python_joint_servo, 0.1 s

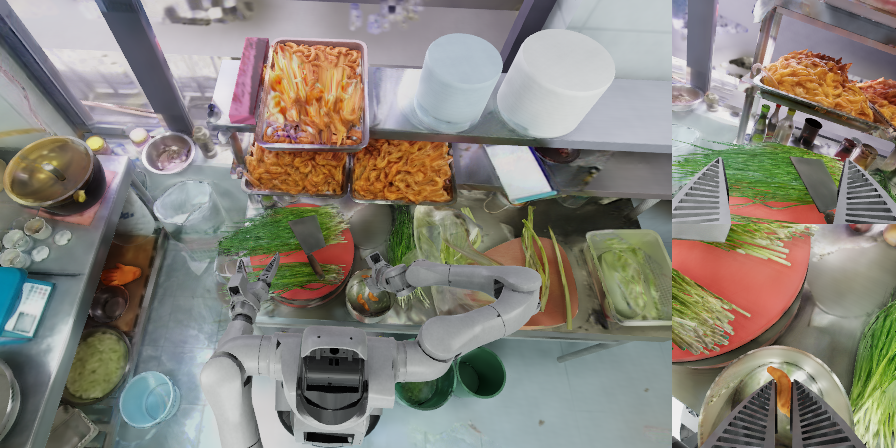R joints 14 -68 -123 -137 105 -26 -48, 377 -132 169, 33 18 -93, 51 -86 1, 15. L joints 141 -16 -10 -167 -17 32 -12, 355 251 371, 93 -3 -38, 9 -95 30, 119. Camera -145 6 1602, 46 0 -89, 4 -100 2
right.servo_j([0.237, -1.179, -2.150, -2.385, 1.837, -0.453, -0.829])
right.gripper.move(0.015)
left.servo_j([2.457, -0.285, -0.182, -2.917, -0.296, 0.556, -0.208])
left.gripper.move(0.119)

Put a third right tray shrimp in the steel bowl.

right.servo_j([0.156, -1.126, -2.168, -2.317, 1.771, -0.394, -0.804])
right.gripper.move(0.013)
